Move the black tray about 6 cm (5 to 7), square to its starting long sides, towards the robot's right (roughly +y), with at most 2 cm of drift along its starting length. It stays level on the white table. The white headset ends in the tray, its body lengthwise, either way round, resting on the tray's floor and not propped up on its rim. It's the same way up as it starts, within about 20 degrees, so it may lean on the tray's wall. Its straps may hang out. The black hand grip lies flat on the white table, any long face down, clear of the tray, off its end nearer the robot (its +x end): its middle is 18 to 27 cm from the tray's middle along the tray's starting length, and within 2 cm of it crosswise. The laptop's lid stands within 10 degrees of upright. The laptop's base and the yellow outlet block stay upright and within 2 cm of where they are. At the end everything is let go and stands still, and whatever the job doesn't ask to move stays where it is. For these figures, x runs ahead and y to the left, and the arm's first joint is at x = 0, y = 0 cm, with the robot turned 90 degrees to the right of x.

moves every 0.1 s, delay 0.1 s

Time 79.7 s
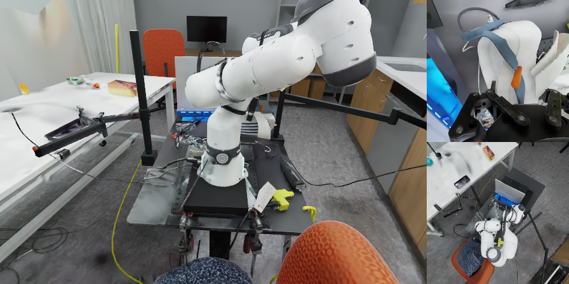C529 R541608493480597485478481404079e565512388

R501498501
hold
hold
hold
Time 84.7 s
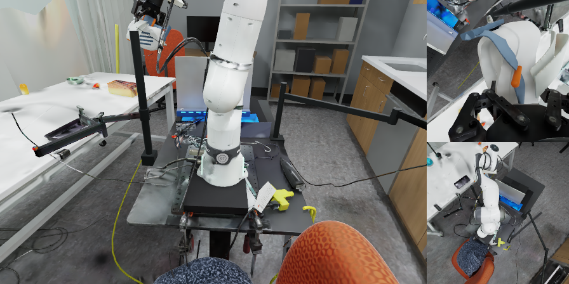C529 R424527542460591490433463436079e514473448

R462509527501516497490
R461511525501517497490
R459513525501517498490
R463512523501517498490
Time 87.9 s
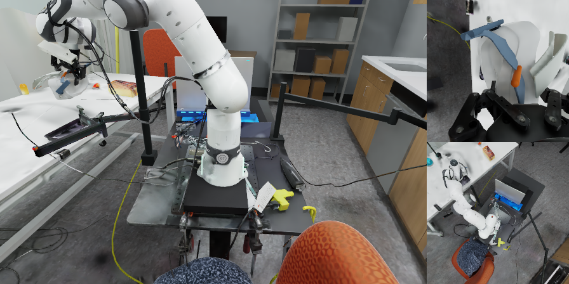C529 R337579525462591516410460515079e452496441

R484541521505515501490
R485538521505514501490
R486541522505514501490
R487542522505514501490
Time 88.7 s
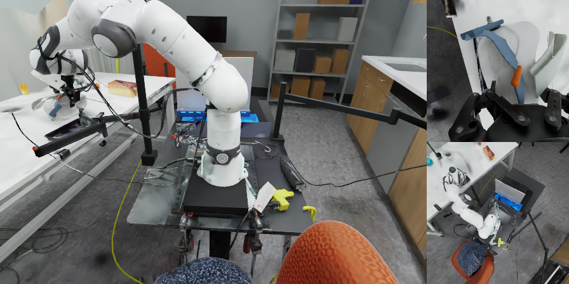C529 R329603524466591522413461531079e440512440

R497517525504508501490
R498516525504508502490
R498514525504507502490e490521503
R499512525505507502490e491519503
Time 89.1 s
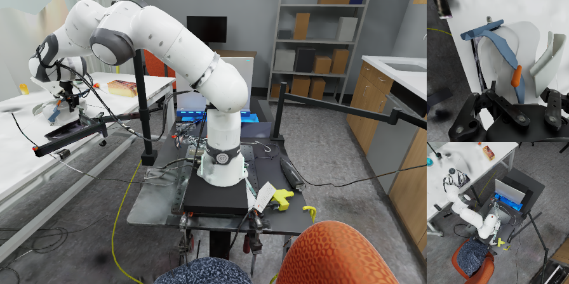C529 R327609524467592523415461534079e438516440

R500510525505507501490
R501508526506506501490
R501507526505506501490
R502506526505506501490
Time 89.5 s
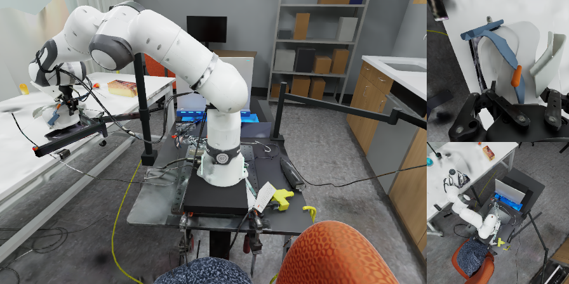C529 R326613524467592524416461536079e436519440

R503504526505506501490
R503501526505506501490
R503499526505505501490
R504498526505505501490
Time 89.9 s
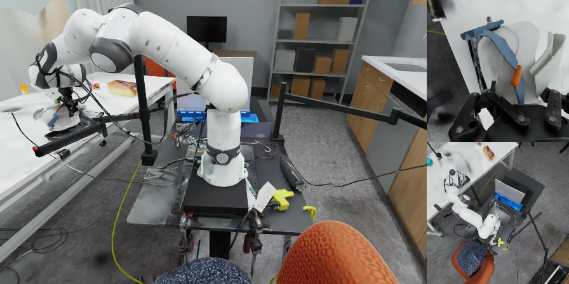C529 R326614524468592524416461537079e436521440

R504498526505505501490
R505499526505505501490
R504500522505504501490
R503501515504502500490
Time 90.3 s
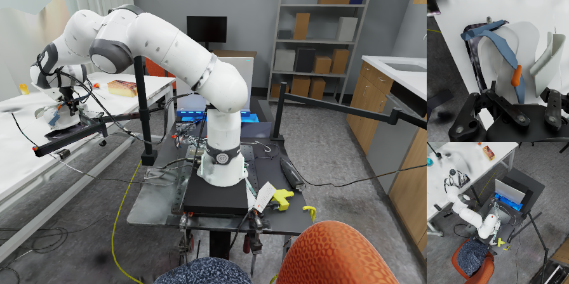C529 R326614528468591527417459539079e435521440

R501501507
hold
R499498498
R500497498
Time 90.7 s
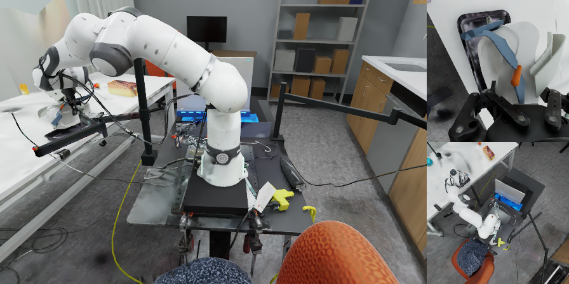C529 R326614531468590530418458539079e435523441

R501498499
R502499499
R503499499
R503500499
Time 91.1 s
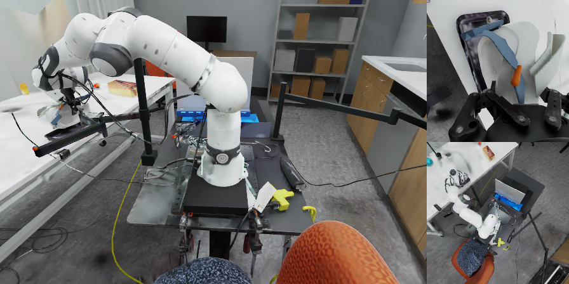C529 R326614531468590530418458538079e435523441

R502500498
R502500498
R502500498
R502509498
R502516498
R502520498
R501522499
R499521500
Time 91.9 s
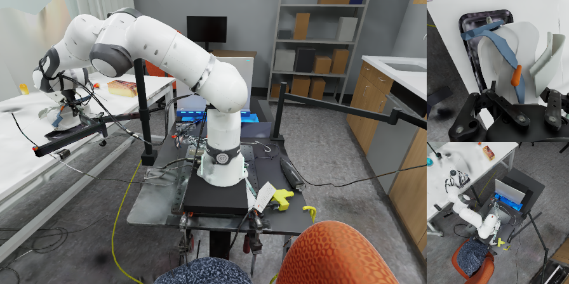C529 R327617530469590530417459538079e435524441

R498519501
R498515501
R497514502
R497513502
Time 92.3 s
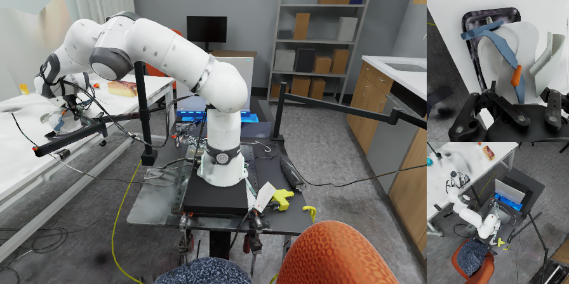C529 R327621530470590531417459538079e434526440

R496513502498501502490
R496513502498501502490
R495510502498500503490
R494507502499500503490
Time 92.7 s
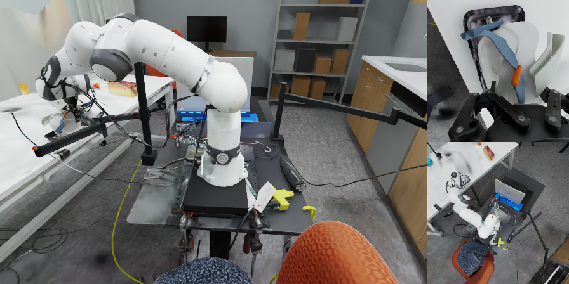C529 R328624530470591530417460538079e433527441

R494506502499500503490
R494505501
R494505501
R494505501498500503490
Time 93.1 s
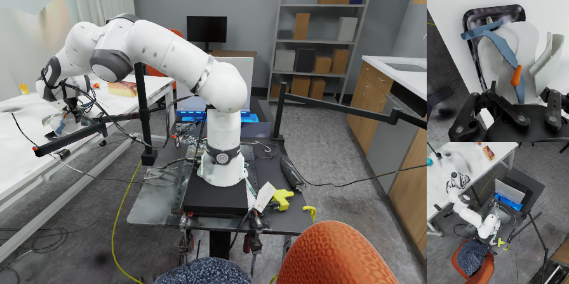C529 R328624530470590531417459539079e433527441

R495504502
R496504502
R497503501
R498502500
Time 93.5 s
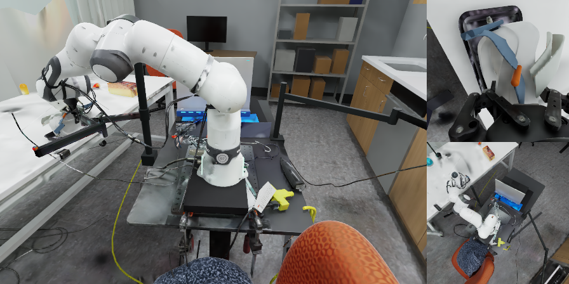C529 R327625530468590529419458541079e433528442

R499502499
R500502499
R501502499
R501502499
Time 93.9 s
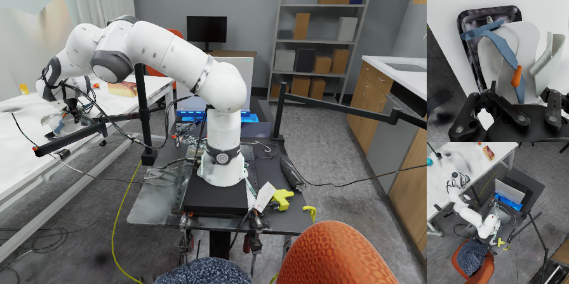C529 R326625530468590529418458539079e433528442

R501502499
R501502499
R501502499
R501502499
R501501499
R501501499500500499514
R501501499500500499509
R501501499500500499509
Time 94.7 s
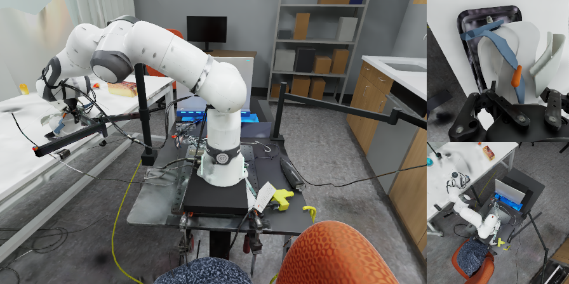C529 R326625530468590529418458539081e433528442

hold
hold
hold
hold
